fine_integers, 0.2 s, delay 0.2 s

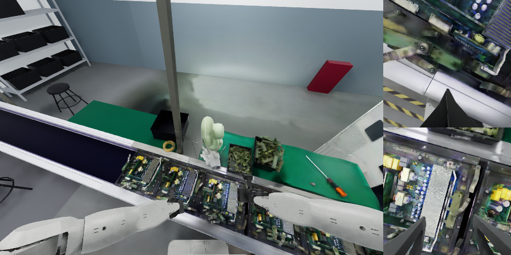R 379 -243 139, 37 -2 -93, -5 -100 0, 60. L 320 154 60, 17 4 -98, 19 -98 0, 0. Base. Camera 159 58 968, 66 0 -75, 0 -100 0
37910,-24342,13929,30733,-693,5902,5952,31968,15354,6006,-30934,-2981,-2736,0,0,0,0

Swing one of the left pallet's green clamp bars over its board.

37909,-24348,13928,30731,-694,5902,6029,30264,15281,3948,-30821,-3341,-2454,0,0,0,3
